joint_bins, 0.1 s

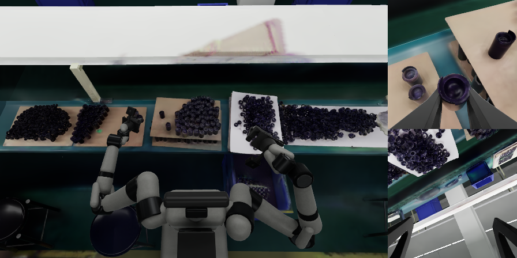R joints 42 70 126 -141 28 -38 -90, 275 -266 422, 79 -3 -61, 34 85 40, 89. L joints 7 55 15 -120 43 39 -23, 537 306 127, 76 -38 -52, -44 -90 1, 26. Camera -117 17 1197, 48 -2 -88, -2 -100 1

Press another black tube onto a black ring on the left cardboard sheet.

128 128 128 128 128 128 128 253 127 125 123 141 120 116 125 0
